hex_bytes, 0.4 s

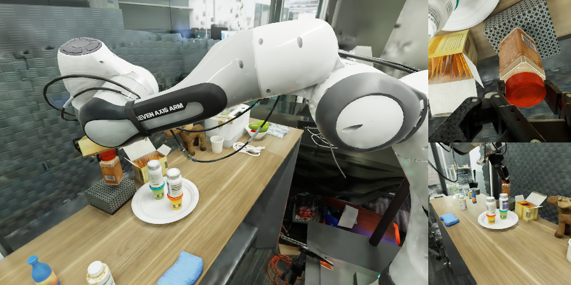R -316 344 533, -24 91 35, -81 2 -58, 43. Camera 530, 0 49 87, 100 0 0

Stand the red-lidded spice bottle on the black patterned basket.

81080F8DE7C77FB7A8F58
